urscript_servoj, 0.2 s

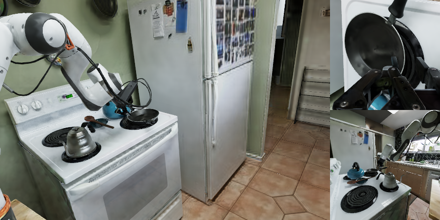R joints 7 35 4 -103 -51 169 -31, 747 167 126, 56 -3 -83, -83 4 -56, 33. Camera -78 -605 555, 78 51 -37, 52 -85 -8
servoj([0.1219, 0.6041, 0.0652, -1.8033, -0.8856, 2.9570, -0.5325])
rq_move(160)

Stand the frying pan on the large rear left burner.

servoj([0.1398, 0.6119, 0.0549, -1.7924, -0.9121, 2.9656, -0.5052])
rq_move(161)
